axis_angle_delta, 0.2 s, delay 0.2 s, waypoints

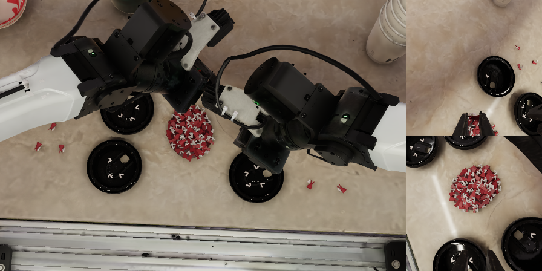R 191 -70 86, 13 45 -88, 89 -45 -10, 20. L 281 -15 105, 21 -63 -75, -77 -58 27, 13. Camera 1 6 860, 24 -2 -97, -1 -100 1

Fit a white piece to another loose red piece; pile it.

right position: -4.5 -4.3 -2.6; rotation: -0.83 0.04 0.56 28.3; gripper: 2.0
left position: -2.8 2.5 -3.3; rotation: 0.36 0.56 0.74 43.9; gripper: 1.0
